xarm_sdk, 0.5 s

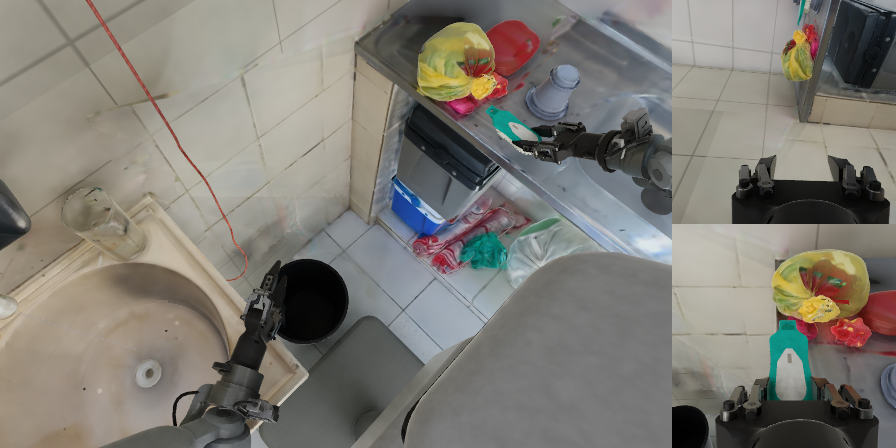R 237 -629 96, 78 -3 -63, -3 -100 0, 45. L 362 -49 136, 48 -87 -14, -17 6 -98, 61. Camera 142 28 871, 28 -27 -92, -70 -72 0
right.set_servo_cartesian([236.9, -628.8, 95.5, 179.8, -51.1, -1.7])
right.set_gripper_position(426)
left.set_servo_cartesian([362.0, -48.9, 135.6, -98.0, -6.9, -150.2])
left.set_gripper_position(576)

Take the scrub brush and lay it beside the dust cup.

right.set_servo_cartesian([225.8, -676.2, 68.2, 179.2, -51.6, -7.6])
right.set_gripper_position(0)
left.set_servo_cartesian([362.0, -48.9, 135.8, -97.9, -6.8, -150.2])
left.set_gripper_position(586)
